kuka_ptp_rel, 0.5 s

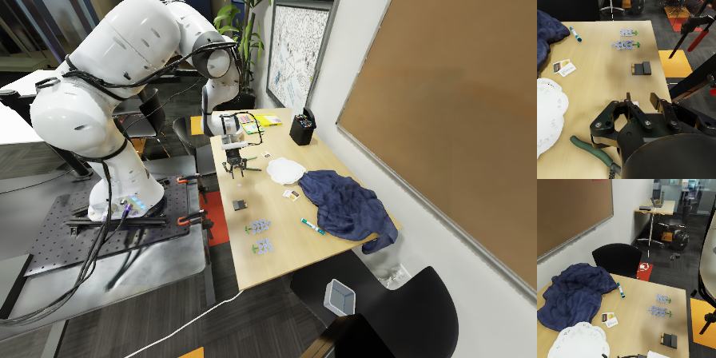R joints 11 54 23 -116 -66 114 -1, 393 127 76, 1 -71 -70, -100 3 -5, 49. Camera 250 -507 754, 33 61 -73, 92 -37 10

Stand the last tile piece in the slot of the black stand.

PTP_REL {A1 2.91, A2 2.27, A3 0.17, A4 2.36, A5 -0.99, A6 -2.42, A7 -1.48}
GRIP(49.9)
